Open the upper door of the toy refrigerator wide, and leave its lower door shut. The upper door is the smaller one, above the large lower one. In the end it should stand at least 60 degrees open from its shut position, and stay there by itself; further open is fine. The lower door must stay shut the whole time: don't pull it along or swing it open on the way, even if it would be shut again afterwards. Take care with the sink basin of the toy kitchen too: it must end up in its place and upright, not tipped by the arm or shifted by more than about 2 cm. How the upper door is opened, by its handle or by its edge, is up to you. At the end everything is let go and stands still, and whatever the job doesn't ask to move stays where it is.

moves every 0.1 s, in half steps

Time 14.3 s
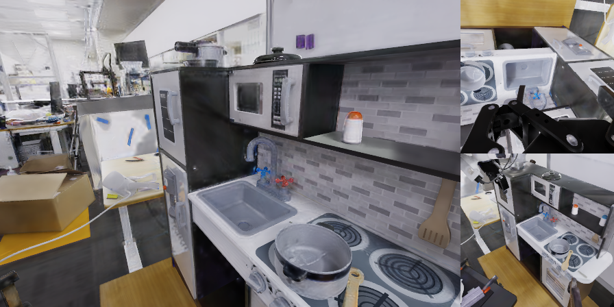C517 R459474337507591541441471576089e355431244

R496508519500500498500
R494514539497502494500
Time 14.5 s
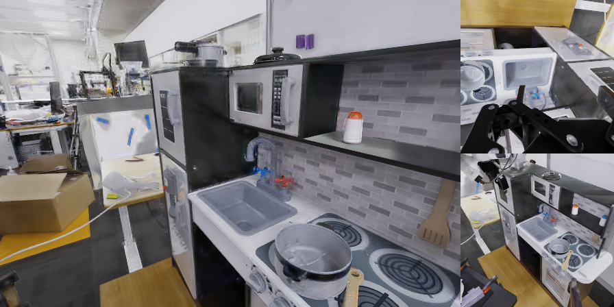C517 R458475339508591540441472576089e355430244

R490528572495504490500
R488536590495506489500
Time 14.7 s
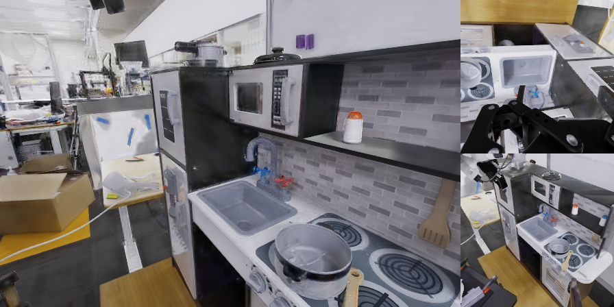C517 R457477347512591539441475577089e356429247

R487540600495506489500
R485538600495504489500
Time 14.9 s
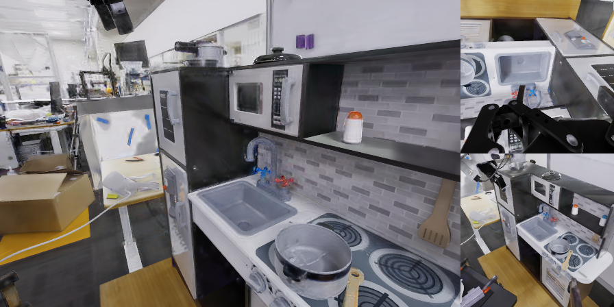C517 R455482357516592537441479578089e358427250

R485538600495504489464
R487538600494506487464
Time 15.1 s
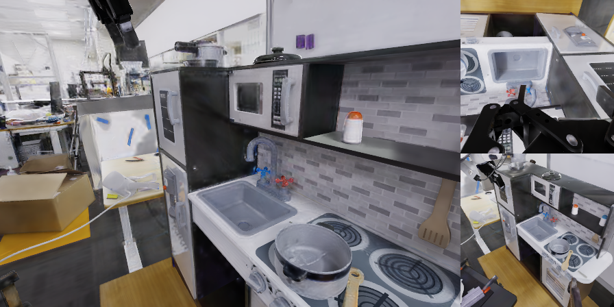C517 R453486367521591535442483580082e360424256

R487540600494506487467
R487538600494506487477
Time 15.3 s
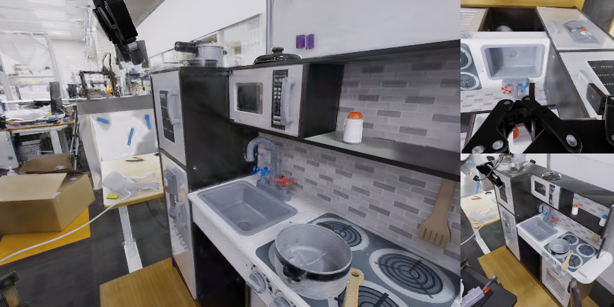C517 R451490378526591533442487581062e363421262

R489536600494506487486
R489536600494506487500
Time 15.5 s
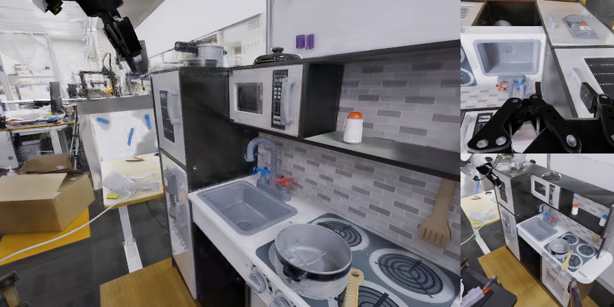C517 R450494388530590530443492582053e366419270

R488534596494506487500
R492532589495506489500
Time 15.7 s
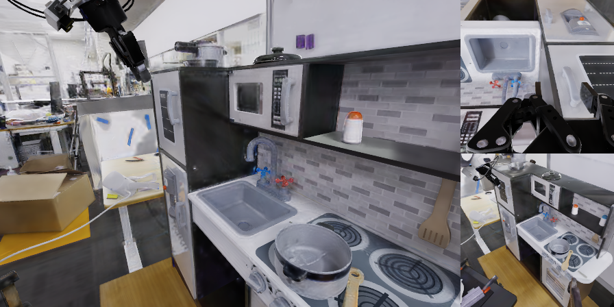C517 R448498398535589528445496583053e370418278

R494526573495504490500
R496520559497504492500
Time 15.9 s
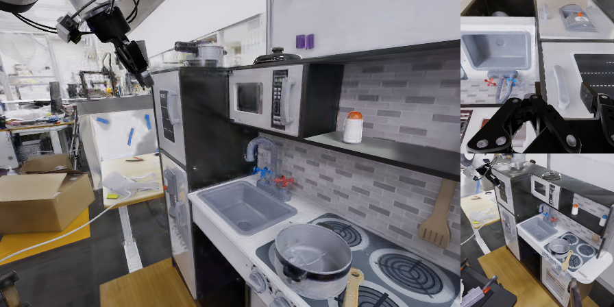C517 R447500405538589526445498584053e373417284

R498510536497502494500
R499506524
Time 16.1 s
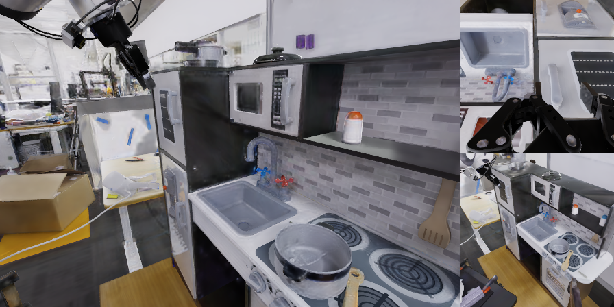C517 R447501408539588526446500584053e375417286

R501502510
hold
